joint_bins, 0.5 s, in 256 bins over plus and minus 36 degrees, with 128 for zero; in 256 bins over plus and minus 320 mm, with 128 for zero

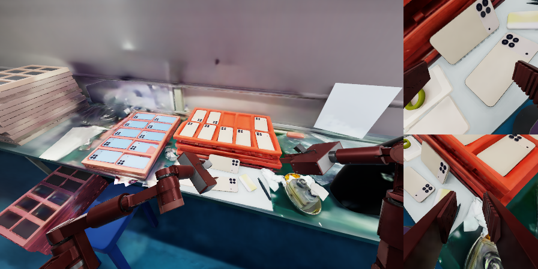R joints 150 -61 -81 -109 53 108 -17, 593 -348 197, 57 37 -73, 55 -84 0, 27. L joints 19 88 -25 -100 -21 77 -18, 598 -30 110, 54 -45 -71, -78 -58 -22, 89. Base. Camera 219 0 646, 77 0 -64, 0 -100 0

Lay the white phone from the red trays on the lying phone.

128 128 128 128 128 128 128 77 148 138 127 156 199 116 44 245 128 128 128
